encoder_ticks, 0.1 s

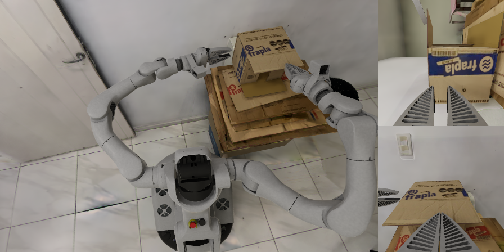R joints -159 -41 152 -119 130 -53 4, 390 -438 1082, 93 7 -37, 8 -100 0, 0. L joints -52 41 93 -98 -10 -19 -5, 555 -219 1023, 24 -97 -2, 0 2 -100, 27. Camera -195 30 1735, 46 -3 -89, -8 -100 -1
237,1580,3777,695,3530,1441,2097,0,1456,2515,3102,928,1929,1828,1991,27

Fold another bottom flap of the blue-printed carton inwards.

213,1562,3781,701,3529,1461,2084,0,1462,2495,3098,971,1931,1805,1998,29
